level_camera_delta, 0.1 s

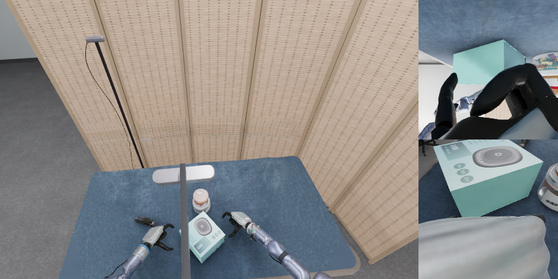R 70 1169 492, -82 54 -21, -25 0 97, 97, tips -16 71 140, -22 152 145, -31 82 98, -43 82 79, -60 84 69. L -218 1142 423, 84 54 8, -10 0 100, 96, tips 1 65 145, 7 147 154, 20 80 97, 33 81 78, 48 86 68. Camera 1221, -2 71 71, 100 2 0

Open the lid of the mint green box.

R504498475499497502506t500500500i500500500 L513510472500499498506t500501500i500499500
